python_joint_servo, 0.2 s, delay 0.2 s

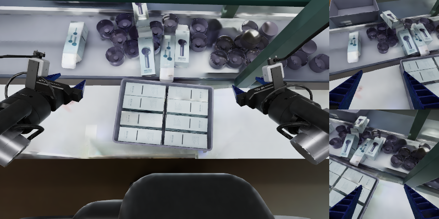R joints -1 -76 -15 -139 -64 62 -63, 410 -276 305, 73 25 -64, 34 -94 1, 86. L joints 13 83 22 -138 59 51 54, 417 294 310, 76 -21 -61, -26 -96 0, 85. Camera 167 11 884, 25 -3 -97, 0 -100 3
right.servo_j([-0.022, -1.321, -0.265, -2.425, -1.111, 1.077, -1.094])
right.gripper.move(0.086)
left.servo_j([0.221, 1.446, 0.376, -2.415, 1.026, 0.885, 0.940])
left.gripper.move(0.085)

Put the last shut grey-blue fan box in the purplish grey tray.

right.servo_j([0.017, -1.294, -0.305, -2.421, -1.083, 1.077, -1.073])
